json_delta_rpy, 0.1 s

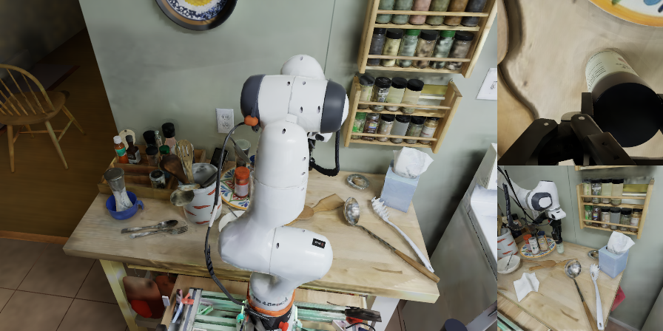R 545 -69 101, 0 0 -100, 92 40 0, 50. Camera -499 -13 979, 76 11 -64, 14 -99 0

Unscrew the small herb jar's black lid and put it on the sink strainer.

{"arm": {"rotation": {"roll": 0.1, "pitch": -0.2, "yaw": 9.4}, "grip": 0.11}}
